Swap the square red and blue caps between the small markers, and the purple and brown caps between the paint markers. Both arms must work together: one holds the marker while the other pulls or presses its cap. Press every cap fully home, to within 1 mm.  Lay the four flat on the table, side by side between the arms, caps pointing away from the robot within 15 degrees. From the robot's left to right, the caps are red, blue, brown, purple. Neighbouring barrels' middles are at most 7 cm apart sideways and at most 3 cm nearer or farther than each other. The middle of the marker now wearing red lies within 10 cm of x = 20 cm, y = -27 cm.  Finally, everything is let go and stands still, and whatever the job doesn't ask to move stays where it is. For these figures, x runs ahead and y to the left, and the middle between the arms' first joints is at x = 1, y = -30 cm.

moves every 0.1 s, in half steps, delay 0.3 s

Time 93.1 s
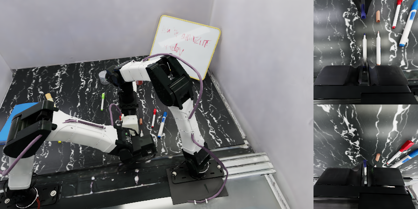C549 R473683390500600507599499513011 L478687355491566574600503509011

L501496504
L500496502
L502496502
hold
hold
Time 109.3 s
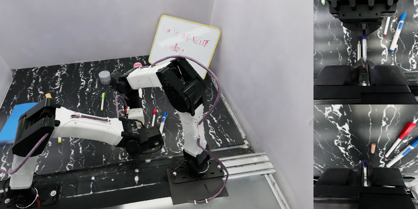C549 R479683381499599510599499512011 L482682359490566575599504510012

R503504496 L503496504
R504502497 L501496504
L501496504
L501496504
L501496504
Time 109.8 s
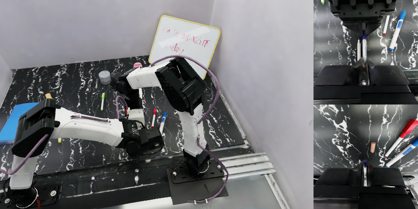C549 R480683380500600508599499512011 L483682359491566575599504510011

L501496504
R502500500502500500524 L501496504
R502500500502502500524 L500498502
R502500500502502500522
R497502508
R495502511506502501500 L497506496
R495502511506502501500 L497506496
R495502511506502501500 L497506496
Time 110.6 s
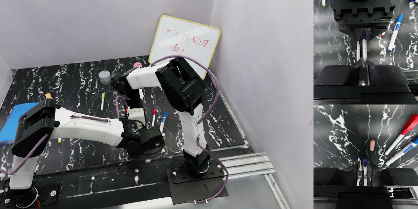C549 R481683379501600505599498513034 L484680359491564576599503510011

R495498523506502501500 L497506494
R494492533506502501500 L497506496
R494486549 L497506496
R493478566 L497506496
R503480572 L509506495496498501490
R519486566 L521506493496494501490
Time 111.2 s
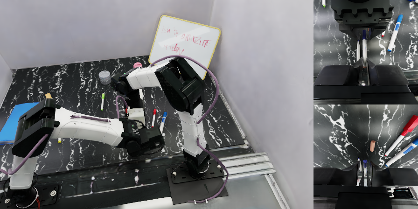C549 R480683380501600505599499513034 L484680359491564576599503510011

R524492541 L524506495498494500490
R522496531502494498500 L529516490498492500490
R514494526502494498500 L520526485497492504490
R512494527502494500500 L522526485497492504490
R507494523 L516528486499494504490
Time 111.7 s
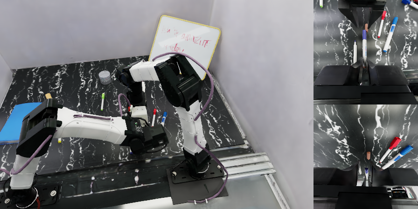C549 R483683390500600507599499510034 L487679360491565576599501511011

R503490520 L506528483
R496488515 L500530484
R494488513 L500530486
R494488513 L500534486
R496490513 L500538486
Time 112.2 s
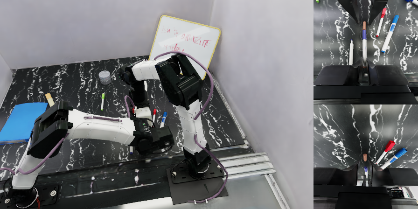C549 R485683392501600506599499512034 L490682360488565575599502515011

R495490511 L500536486
R501496506 L500532486
L498528486
R504500499 L498528486
L498526484
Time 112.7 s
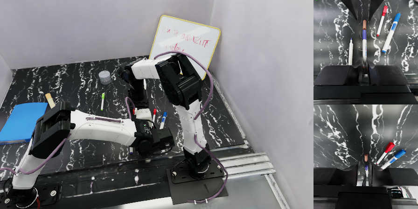C549 R483682393499600508599500513034 L490683360487565575599502515011

L496526484
L496524486
L497516492
L498504500
hold
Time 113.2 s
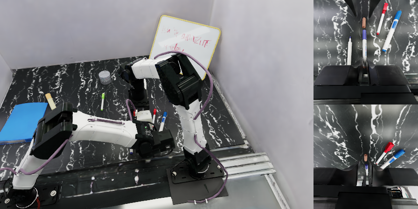C549 R484682393500600507599499513034 L491686359487565575599502515011

hold
L498500502500500500519
L498500502500500500519
L498500502500500500518
hold
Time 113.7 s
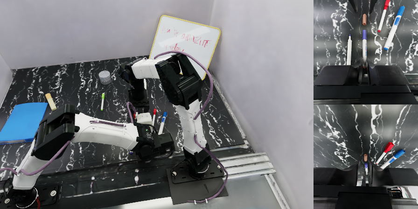C549 R484682393500600507599499513034 L490687358487565575599503515012

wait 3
R500514500 L502486500499500496500
R502526498 L504474499501500494500
R502536498 L506458501503500490500
R503546496 L508442501504500485500
R505548493 L496440499502502486500
R505544495 L485438496502504488500
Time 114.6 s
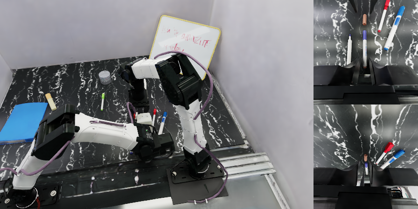C549 R484683394500600508599499513034 L490687358487565575599503515030

R503532496 L464450491501506494500
R504524497 L454464488500508498500
R503518496 L464474491500508500500
R505518493 L471480492500508500500
R507518493 L479482495500508498500
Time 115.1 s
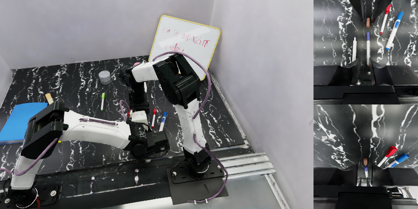C549 R484687394500600508599499513034 L484683357489565575599501514030

R507518491 L483482494500506498500
R507516493 L492486499499506496500
R503510496 L505490505499504494500
L505496505499504494500
L505496507499502494500
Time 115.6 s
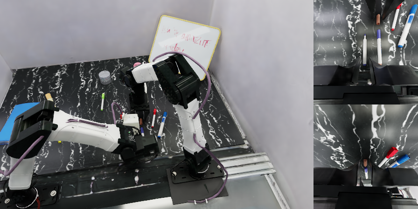C549 R485689393500600507599499513034 L477684355488565575599506511030

L505500507499502494500
L505502509499502494500
L505498509
L505500509
L503504508
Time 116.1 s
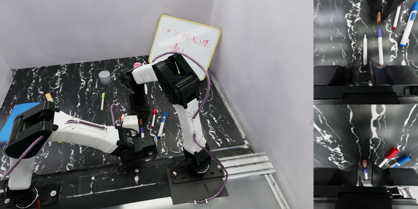C549 R485689393500600507599499513034 L477687355489565575599505510030

L503504506
L501504506
L499504504
L499504504
L499504504
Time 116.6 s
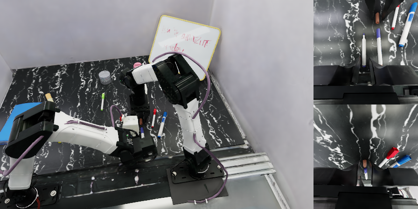C549 R485689393500600507599499513034 L478687356491564576600503509030

L499504504
L499504504
L498504502
L496502501
L496502499
L496502499
L496502499
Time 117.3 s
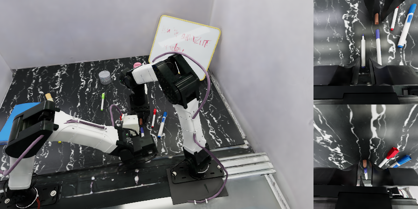C549 R485689393500600507599499513034 L478687356492564576600502509030

L496502499
hold
hold
hold
R500500500500500500466 L498502498500500502470
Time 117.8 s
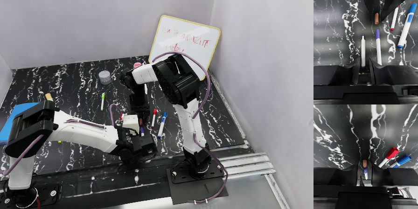C549 R485689393500600507599499513034 L478687356492565576600502509030

R500500500500500500466 L498502498500500502470
R502500500500500498478 L496502499501500504481
R500500498500500500490 L494502499501500504489
R500500498500500500490 L494502499501500504489
R500500498500500500490 L494502499501500504489
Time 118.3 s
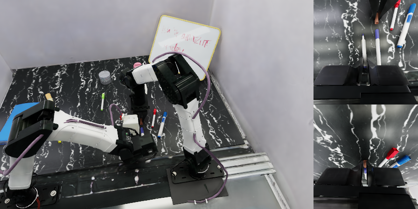C549 R485689393500600508599499513011 L479687356493565575600501509012

R498490500502500502490 L498488498500500500490
R497478504505500505490 L500476500501500496490
R490468503507500505490 L510466503
R482456504509500507490 L521456505
R476456499505502505490 L530454510502500498490
R469458496502502502490 L541454517503500496490
R467462494 L543464521505500493490
R469466494500502500490 L535478518503500496490
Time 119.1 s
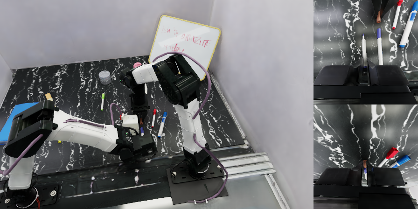C549 R484688393500600509599499513011 L478686356490567574599505509012

R482476488 L528482512503500496490
R492482483496504497490 L530478512505500493490
R493486481 L530474510507500489490
R494484483 L530474510508500487490
R494486487 L530476510508500487490
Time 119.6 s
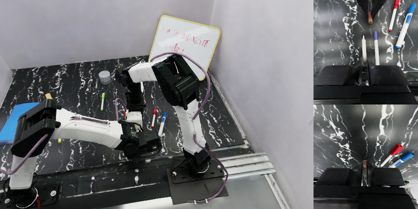C549 R480685392499600509599500513011 L480684357488567573599508509012

R497486492 L530476510508500487490
R499486494 L530476510508500487490
R499486494 L526478511507500489490
R499486494 L517484508505500493490
R497486494 L509490505505500495490
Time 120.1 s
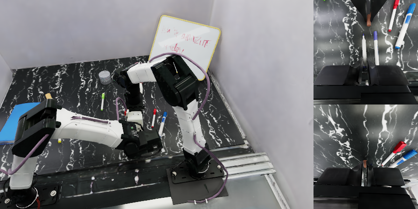C549 R479685390499600508599500513011 L481684357488567573599507509012

R496486499 L503494504
R494486503 L500496502
R495488507 L496498501
R495492507 L496498499
R499494504 L496500497
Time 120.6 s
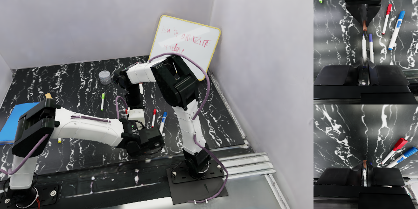C549 R480685389501600506599498512011 L484682359492566575600502509012

R498494502 L496500497
R498496502 L496500497
R498496502 L496500499
L496500499
L496502499
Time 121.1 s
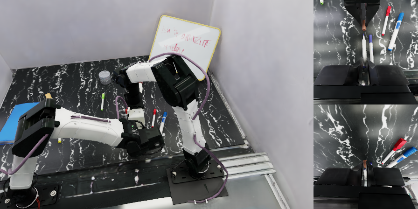C549 R479684389501600507599498512011 L484681359491565575600502510012

L496500499
hold
hold
hold
hold
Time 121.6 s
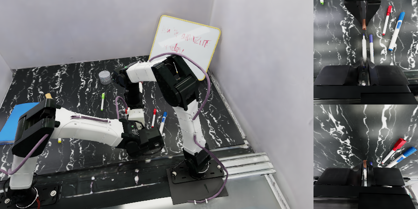C549 R479684390500600508599499512011 L483682359491565575600503510012

R501500496
R501502494
R501502490
R502504486
R504508481
R506512481
R508516481
R508518485
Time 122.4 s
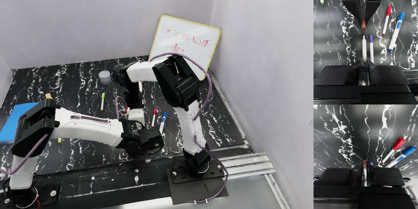C549 R479682390499600509599500512011 L483681359491565575600502510012

R508518487
R509516489
R509516489
R507514491
R503510496
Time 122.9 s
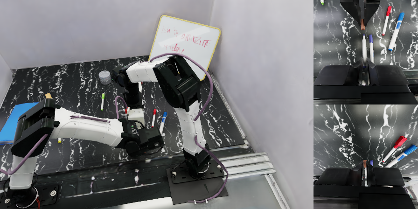C549 R479682388499600509599500512011 L483681359491565575600502510012

R500504498
hold
hold
hold
hold
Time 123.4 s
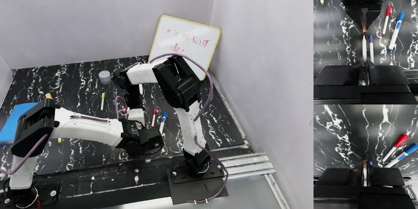C549 R480684387501600507599499512011 L483681359491565575600502510012

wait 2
R502500498
R501500496
R501500494
R499498494
R499496496
R497494496
R499494496
R499494494
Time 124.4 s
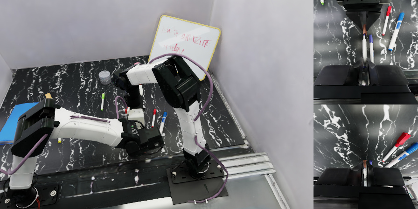C549 R480684386501600507599498512011 L483681359491565575600502510011

R499496492
R500496488
R500496482
R501496478
R500496472
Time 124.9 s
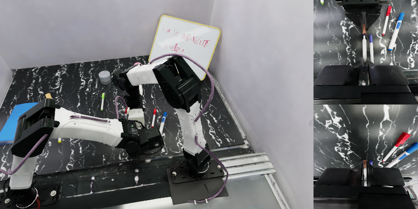C549 R480684386500600509599498512011 L483681359491565575600502510011

R501498474
R502498482
R502498488
R502500488
R503500490
